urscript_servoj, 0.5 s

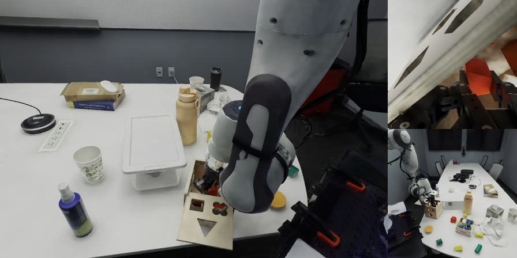R joints 38 44 -10 -140 23 193 17, 444 137 71, 21 -10 -97, 17 98 -7, 32. Camera 180 496 611, 57 -59 -58, -70 -72 4
servoj([0.6621, 0.7745, -0.1728, -2.4420, 0.4043, 3.3659, 0.2910])
rq_move(164)

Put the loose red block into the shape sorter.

servoj([0.6243, 0.7861, -0.1442, -2.4265, 0.3898, 3.3803, 0.2864])
rq_move(120)
